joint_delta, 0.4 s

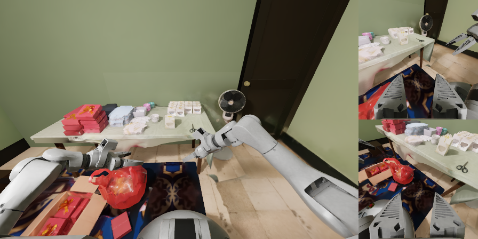R joints -41 -35 -31 -118 37 -79 11, 430 -41 72, 46 43 -78, 73 -68 6, 106. L joints 85 38 -20 -118 -16 45 -50, 387 272 86, 64 -52 -57, -62 -78 2, 107. Base. Camera -126 24 599, 89 0 -46, 0 -100 0

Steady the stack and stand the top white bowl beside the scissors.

R744480281561537530667495 L514574440563466392343495 B500500500
